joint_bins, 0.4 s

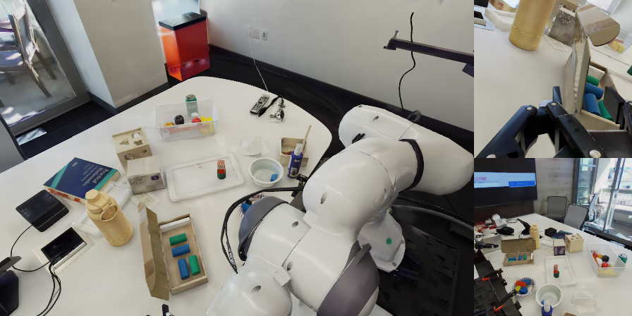R joints 79 79 5 -68 -68 84 -54, 312 507 116, 83 -52 -20, -42 -82 39, 50. Camera 34 516 904, 42 -55 -72, -80 -61 0

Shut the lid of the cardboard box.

122 118 127 107 123 137 137 143
